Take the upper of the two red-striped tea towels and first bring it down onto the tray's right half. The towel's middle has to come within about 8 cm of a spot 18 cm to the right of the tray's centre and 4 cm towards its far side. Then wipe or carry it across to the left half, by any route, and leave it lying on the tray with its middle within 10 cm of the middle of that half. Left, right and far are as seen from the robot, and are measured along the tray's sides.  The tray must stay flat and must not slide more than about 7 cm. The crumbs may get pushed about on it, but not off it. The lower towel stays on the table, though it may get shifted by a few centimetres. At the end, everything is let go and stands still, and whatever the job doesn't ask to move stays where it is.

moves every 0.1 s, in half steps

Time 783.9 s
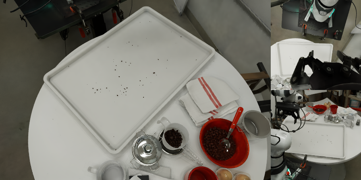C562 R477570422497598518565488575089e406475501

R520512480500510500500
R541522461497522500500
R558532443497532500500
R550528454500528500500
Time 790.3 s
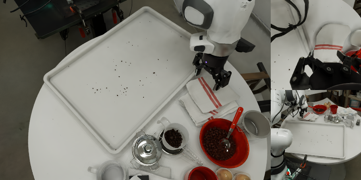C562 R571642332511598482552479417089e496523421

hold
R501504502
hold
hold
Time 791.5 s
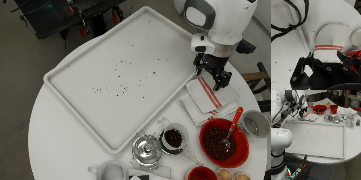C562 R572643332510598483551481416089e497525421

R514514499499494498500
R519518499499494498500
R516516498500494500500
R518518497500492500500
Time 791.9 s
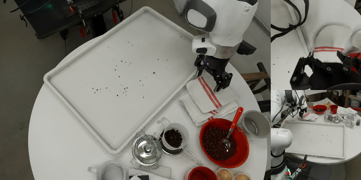C562 R573645332510598483551481417089e498527421

R518520497500492500500
R515514497499492498500
R514518495499492498500
R514520495500490500500
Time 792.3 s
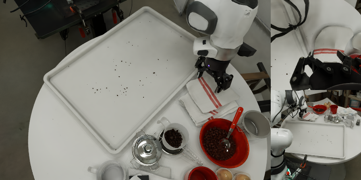C562 R575647332510598483552480417089e498531421

R511516495500490500500
R510520493502492499500
R507522490502492499500
R508522487500492497500
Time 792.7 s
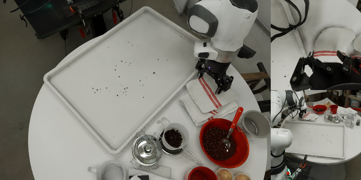C562 R576650331510598483553481418089e498534421

R509522481500494497500
R510520480500494497500
R512520479500494497500
R510514483502494499500
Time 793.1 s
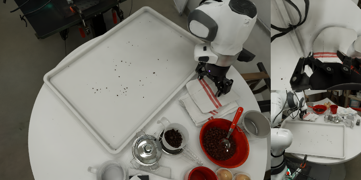C562 R577653330510598483554481418089e498538420

R510514483
R508514484
R507516483
R504518485
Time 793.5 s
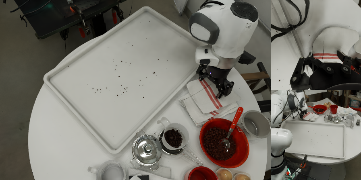C562 R578654329510598484554481418089e498542419

R503516488
R502512489
R499512491
R497512492
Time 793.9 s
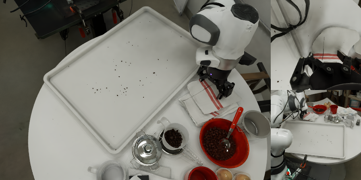C562 R579654328510598484555481418089e498544418

R497510492
R497510492
R497510492
R496510495
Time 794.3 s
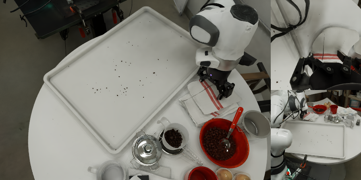C562 R579655328510598484554481418089e497545418

R495510496
R495508496
R495508496
R494502499500496500460
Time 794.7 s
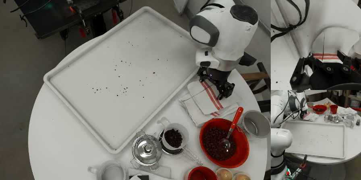C562 R579655328511598484554481418088e497545418

R491496501500496500460
R489492505500496500460
R483494515500498500460
R481494519501498502460
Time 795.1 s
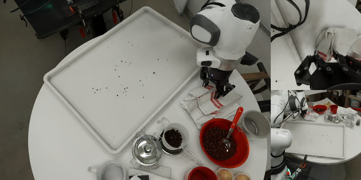C562 R579653327511598484554480418052e497544418

R481492521501498502460
R483498520498496501460
R484502519498496501463
R486502518498496501465
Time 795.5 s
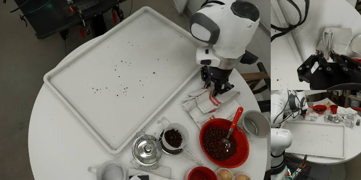C562 R579652327512598484554480418035e497542418

R486500518500496503465
R486500518500496503465
R486500518
R486502518
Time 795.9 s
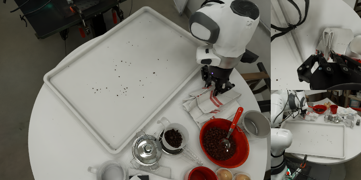C562 R580651327513598482555478419035e498541418

R481506519
R476512515
R475516510
R481514504
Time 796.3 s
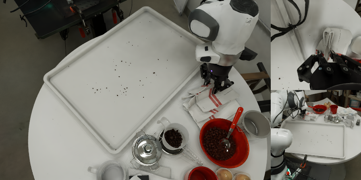C562 R578651329512598483556479420035e498538419

R488510501
R494506499
R496506498
R498506497
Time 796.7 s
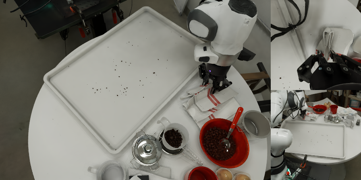C562 R577651330511598483556480420035e498537419

R499504498
R499504498
R499504498
R500504497
R500504497
R500504497
R500504497
R500504497
R500504497
R500504497
R502504499
hold
R497478502500498500490
R494454505500496500490
R477416519499492498490
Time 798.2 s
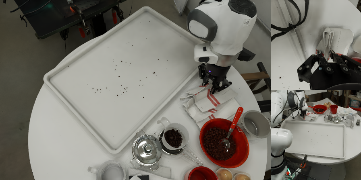C562 R577651329511598483557480420035e497535419

R460380534499490498490
R433362551500490497490
R441384555500492497490
R423390571500492497490
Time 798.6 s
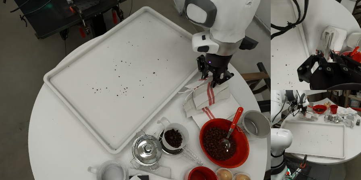C562 R571637330512598483559479422035e495521421

R413414571500492497490
R401428567499492498490
R396436561498494497490
R392444549498494497490
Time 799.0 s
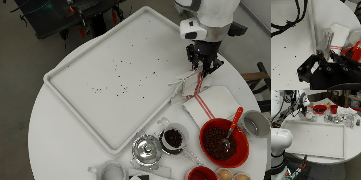C562 R559630336512598484562480424035e490506424

R387450538496494495490
R386454531498494494490
R388462520498494494490
R392466512500494493490
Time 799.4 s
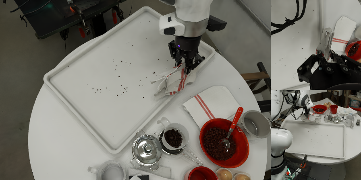C562 R545628337511598484565480426035e484498425

R398470505497494492490
R403476496497496492490
R407480491496496491490
R409484487496496491490
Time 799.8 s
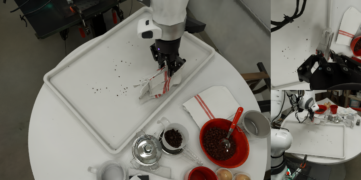C562 R529629334512598485568480429035e476494422

R411488480496496491490
R412490478497496492490
R414492474497496492490
R416496472495496494490
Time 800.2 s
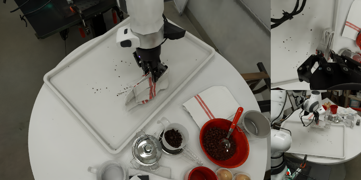C562 R516631330514598486570480431035e470493418

R417502471494496492490
R418508473494498492490
R420518474495498494490
R418526476494498495490
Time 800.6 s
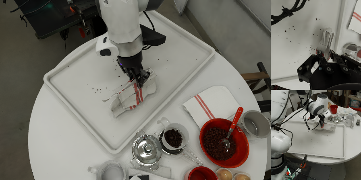C562 R503634326516598486571479433035e463494413

R419532477494498495490
R422538488492496496490
R423542496492496496490
R426542504492498496490
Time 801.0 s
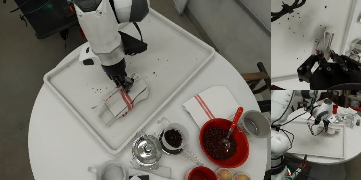C562 R490642323518597486574478436035e456497408

R446528504493500498490
R455522510493500498490
R463516514493500498490
R469514518493502498490
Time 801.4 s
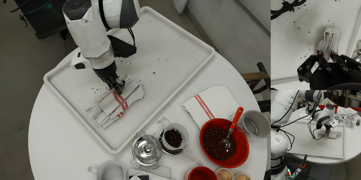C562 R484647325519597486575476438035e451499404

R467512516494502499490
R469508515
R474504512494502499490
R475502510494502499490
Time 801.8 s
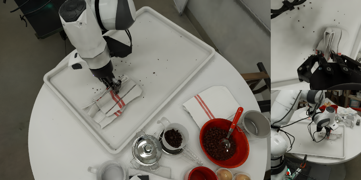C562 R481650327520597486575476438035e448500403

R477502509494502499490
R475502510494504499490
R477502509493504500490
R480498507494504502490
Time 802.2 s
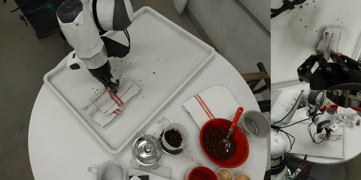C562 R479652328520597486575475439035e446501402

R482496506494504502490
R486492505496504501490
R486490505496504501490
R487490502496504501490
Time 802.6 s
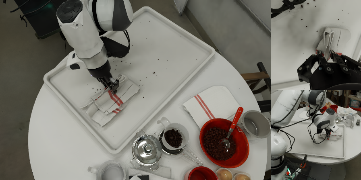C562 R479652328520597486575475439035e446501402

R485490503496504501490
R488490504
R491490504
R495490504
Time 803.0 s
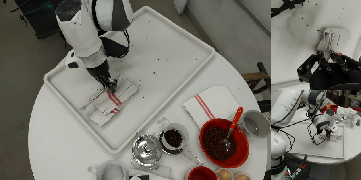C562 R477652328520597484575475438035e446501402

R498490504
R500490503
R501494502
hold
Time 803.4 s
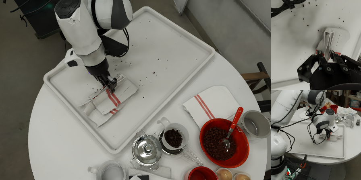C562 R477651328520597484574474438035e446500403

hold
hold
hold
R521500522
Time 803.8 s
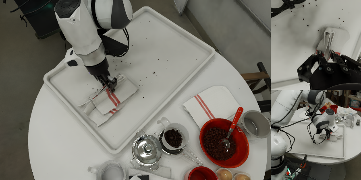C562 R477651328520597484574474438035e446500403

R539498546
R555494566501500502490
R548492559
R551490564
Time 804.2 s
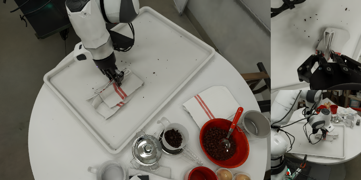C562 R484651337520597485576475440035e449498405

R551490567501504504490
R553490573501506504490
R544492560501506504490
R544492560501506504490
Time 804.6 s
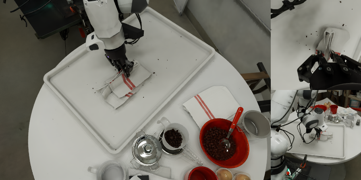C562 R492650347519597486576476440035e455496408

R545492561501506504490
R547494567501506504490
R537494555500506503490
R540494555498506504490
